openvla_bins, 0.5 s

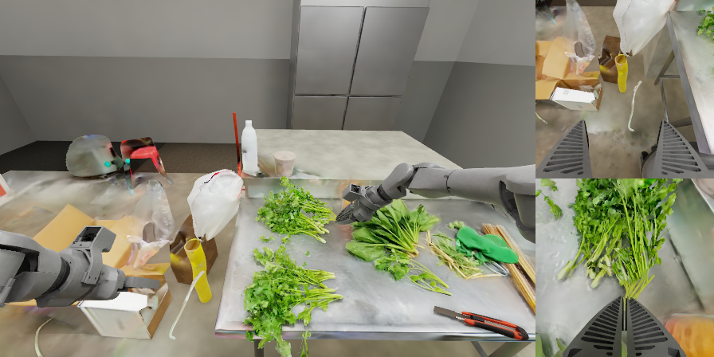R 291 173 890, -37 52 77, 29 -72 63, 4. L -349 271 553, -2 49 87, 100 1 1, 119. Base. Camera 636, 1 -86 -51

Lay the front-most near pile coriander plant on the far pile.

126 130 128 127 128 128 74 128 128 128 128 128 128 253 128 128 128
